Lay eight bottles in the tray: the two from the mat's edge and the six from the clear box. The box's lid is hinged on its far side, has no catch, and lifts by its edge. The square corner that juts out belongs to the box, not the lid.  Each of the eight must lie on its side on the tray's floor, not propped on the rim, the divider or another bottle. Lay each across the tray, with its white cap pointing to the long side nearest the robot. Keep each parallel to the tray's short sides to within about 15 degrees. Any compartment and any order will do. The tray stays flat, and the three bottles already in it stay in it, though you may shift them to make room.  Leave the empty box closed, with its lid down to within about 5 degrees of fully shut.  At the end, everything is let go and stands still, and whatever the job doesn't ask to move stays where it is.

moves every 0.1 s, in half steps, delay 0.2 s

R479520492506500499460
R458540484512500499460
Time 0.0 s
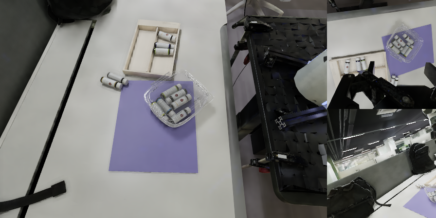C562 R522551370505596472474474407088e621453336

R458538484512500499460
R448550479516502499460
R440556479518504498469
R432562480522504498479
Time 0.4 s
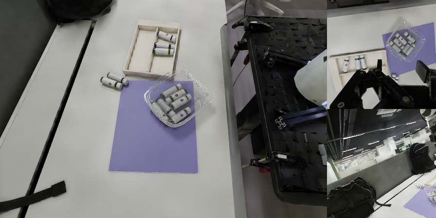C562 R517556367505597476475478406049e617453336

R446552485518502498489
R444554485520502498500
R441554487520504498500
R430558486522504498500
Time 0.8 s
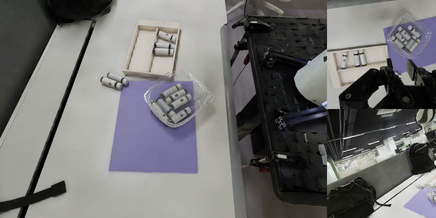C562 R510563363506598482475484404033e610453336

R441546489520504498500
R435550488520504498500
R431552488522504498500
R422556485522504498500
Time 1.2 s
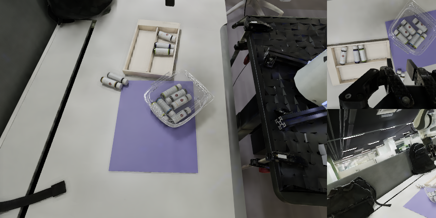C562 R501572360507599492474494404033e600454335

R435548488520502498500
R430552486520502498500
R426554487520504498500
R420558483522504500500
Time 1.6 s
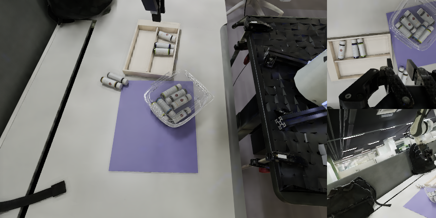C562 R494579357508600499474501404033e592457334

R430548486518504500500
R428552485520502500500
R426554487520504498500
R418558483522504500500
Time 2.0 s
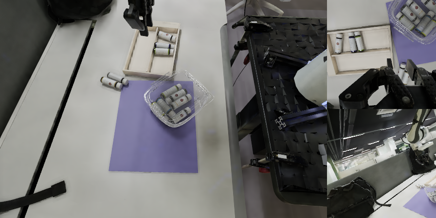C562 R486587353509599507473509404033e581461333

R430548486518504500500
R426552485520504500500
R424556485520504500500
R416560484522504500500
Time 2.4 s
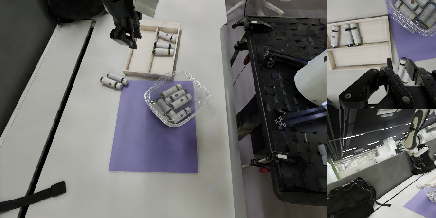C562 R478594350511598515472517405033e571467330

R430550486518502500500
R428552487520502498500
R427552489522504498500
R422556487524504496500
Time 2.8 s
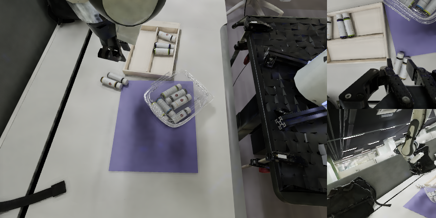C562 R469602346511597522472524407033e562474327

R435546492522504496500
R433550490522504496500
R435548494522506496500
R437544496522506496500
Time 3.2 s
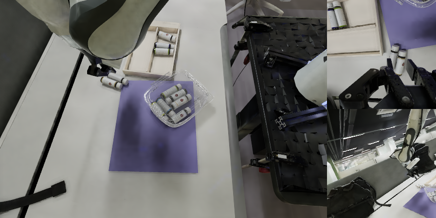C562 R460611343512595529472531409033e553484323

R441540495522504496500
R456528500518504498500
R467524507516504499500
R477522514516504499500
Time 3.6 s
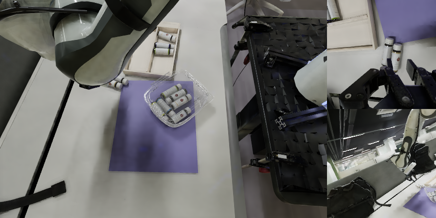C562 R453617340514592535471538412033e547494320

R484518518514504499500
R485516515514504499500
R489514513512502499500
R489512511512502499500
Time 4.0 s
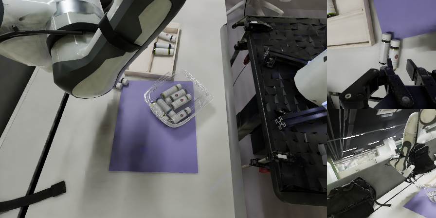C562 R451622341515591539471542414033e544500318

R491512511512502499500
R491512511512502499500
R493506511512502499500
R495500509510502499500
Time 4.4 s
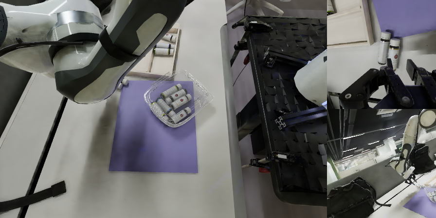C562 R450625341515590540471543415033e543503317

R497494508510504499500
R497492508508504499500
R497490508508502499500
R497492508508502499500
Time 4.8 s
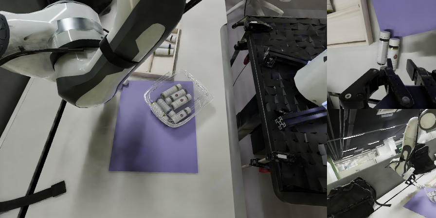C562 R450626342516590542471545415033e542505317

R499494506506502499500
R498498504
R500500502
hold
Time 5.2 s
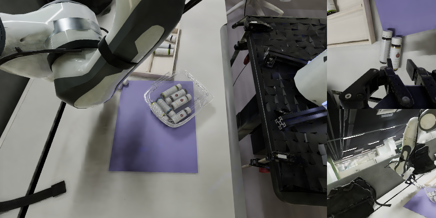C562 R449625342516588544470547417033e542505316

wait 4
R503518510500504500500
R506534520500508500500
R506542524498510500500
R504548522498508500500
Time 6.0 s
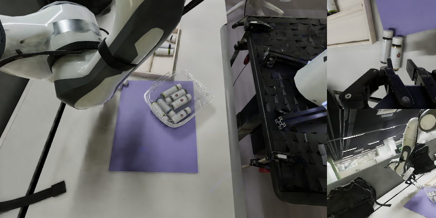C562 R450626344517588545469548418033e542506316

R499544516496506502500
R497538508496502502500
R494532505494502505500
R492530501494500505500
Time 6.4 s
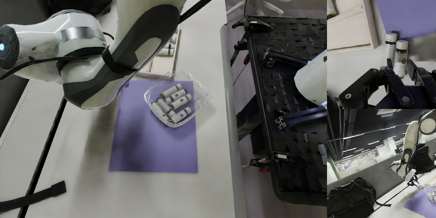C562 R452631347520587546467550420033e541510317

R490528503494500505500
R490528503492500505500
R490528503492500505500
R490524503492500505500
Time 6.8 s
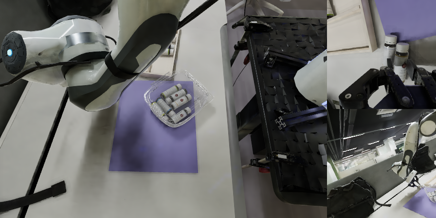C562 R452634348520586546468550420033e540511317

R490518501492500505500
R490514499492500505500
R490512497492500505500
R489512495492500505500
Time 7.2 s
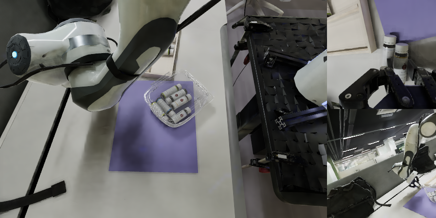C562 R452636349520586546467550420033e540513318

R489512495492500505500
R494510497494500505500
R497510494494502503500
R500510496
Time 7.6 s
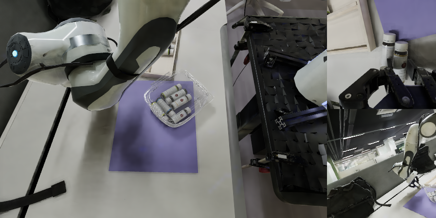C562 R451636349519587545467549419033e540513318

R502508496
R502508498
R504508500
R504508500
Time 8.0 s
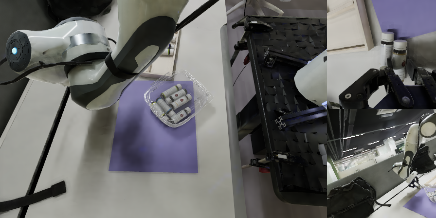C562 R451636348518588544466548419033e539513318

R504508500
R504508500498498500468
R504508500498498500468
R504508500498498498472
R508510501498498498478
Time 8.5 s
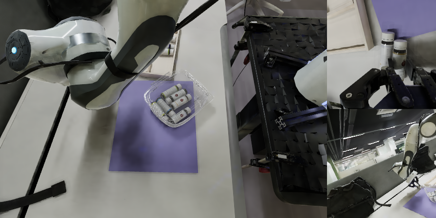C562 R450636348518588544465547419023e539513318

R508510501498498498478
R508510501500498498478
R508510501
R508510501
R508510501
R508510501
R510486501
R514462501
R524426504493494507490
R535390509485488515490
R566390520482484520490
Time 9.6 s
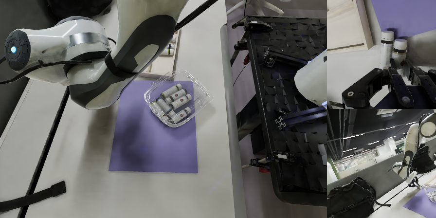C562 R450636348516589543465546419022e541509319

R599404531480482520490
R628428534482482520490
R617450523487484511490
R620460521487482511490
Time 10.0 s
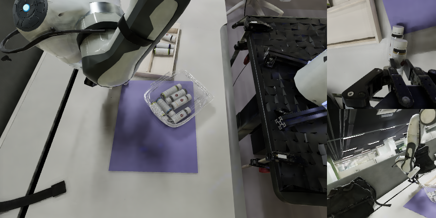C562 R453625353502594535464533413022e547495322

R616464519487480513490
R617464525485478515490
R605464522487480513490
R605464524487480513490
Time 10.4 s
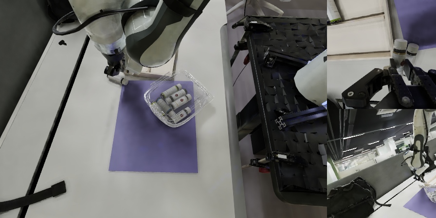C562 R466624357491596527467523408022e554483327

R602462521485478513490
R598466517485478513490
R592466514487478511490
R571468506491482509490
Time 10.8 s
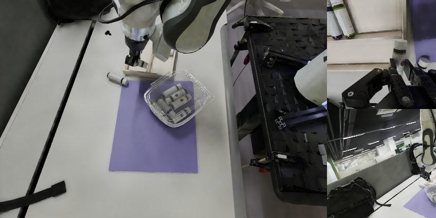C562 R478623363482596519472513405022e560476334

R560474500493484507490
R550478495493484507490
R546484494493484507490
R540484498494484505490
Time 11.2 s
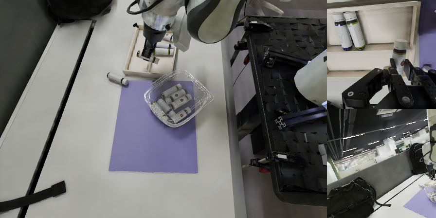C562 R485622365476596513476507403022e564473341

R538486498496484504490
R534484499496486504490
R532484497496486504490
R532486495496486504490
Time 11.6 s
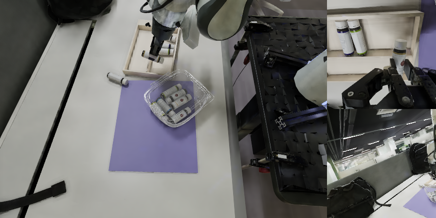C562 R489623367472596508479502402022e567472347

R528486495498486502490
R522486494500488500490
R517486492502490500490
R513484489502490500490
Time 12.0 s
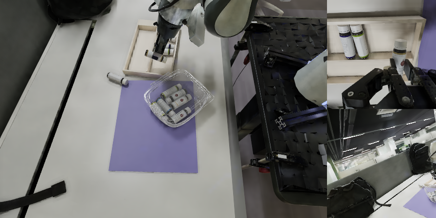C562 R492623368469595505481499402022e568472351

R511484487502490498490
R513486489504490498490
R513486493504492498490
R514486495504494498490
